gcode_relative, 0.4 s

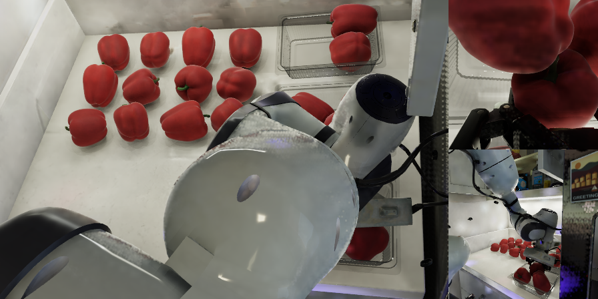R 404 -206 64, 20 22 -95, -7 98 21, 74. Camera -34 -200 848, 57 18 -80, 1 -98 -21

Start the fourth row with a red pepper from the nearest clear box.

G91 G1 X2.3 Y9.9 Z36.1 A0.0 B0.0 C0.0 S33.6
